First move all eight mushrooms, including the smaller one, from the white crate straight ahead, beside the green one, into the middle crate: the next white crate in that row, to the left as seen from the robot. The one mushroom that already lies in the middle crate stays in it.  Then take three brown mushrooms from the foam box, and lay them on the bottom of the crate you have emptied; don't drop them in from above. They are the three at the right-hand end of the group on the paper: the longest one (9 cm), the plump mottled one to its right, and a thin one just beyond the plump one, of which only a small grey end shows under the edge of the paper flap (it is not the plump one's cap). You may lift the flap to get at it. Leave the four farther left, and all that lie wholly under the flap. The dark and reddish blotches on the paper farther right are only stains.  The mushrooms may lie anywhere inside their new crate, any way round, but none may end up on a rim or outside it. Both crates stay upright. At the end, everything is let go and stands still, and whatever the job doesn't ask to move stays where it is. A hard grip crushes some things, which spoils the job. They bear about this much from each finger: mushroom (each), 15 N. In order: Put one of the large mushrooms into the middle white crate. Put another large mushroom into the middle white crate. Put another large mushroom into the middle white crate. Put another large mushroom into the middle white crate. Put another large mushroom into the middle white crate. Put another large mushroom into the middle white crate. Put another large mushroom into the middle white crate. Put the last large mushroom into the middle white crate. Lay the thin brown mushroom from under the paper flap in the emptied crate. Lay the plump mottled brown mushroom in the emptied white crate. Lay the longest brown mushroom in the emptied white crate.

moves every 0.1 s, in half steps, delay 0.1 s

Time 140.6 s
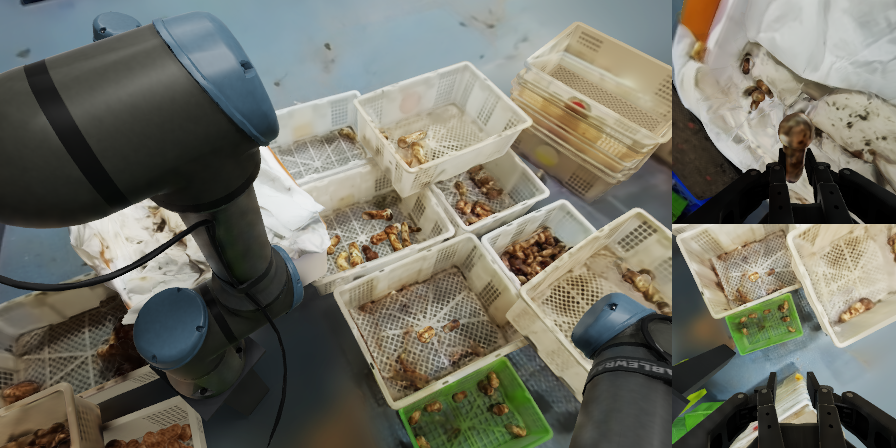C559 R615672273500600500600500509040 L389668400470595495591527468025

L582398515
L588402521499500503500
L588404523
L591410528
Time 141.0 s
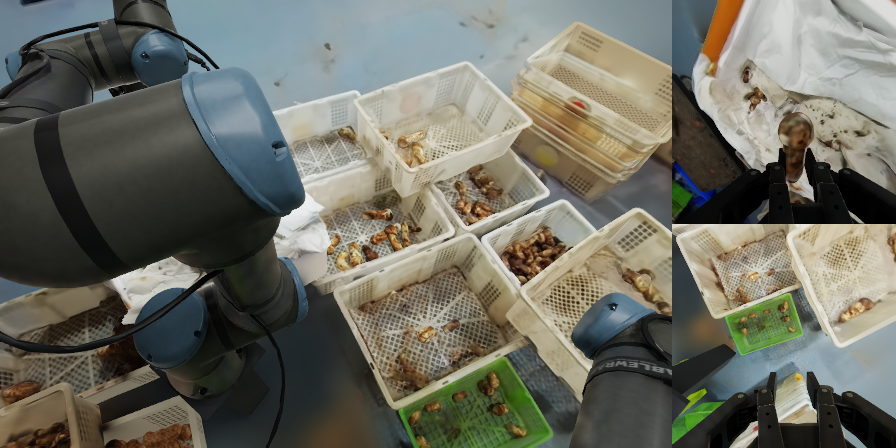C559 R615672273500600500600500509040 L404650403469595494591528468025

L592410530
L559446520
L523478507
hold
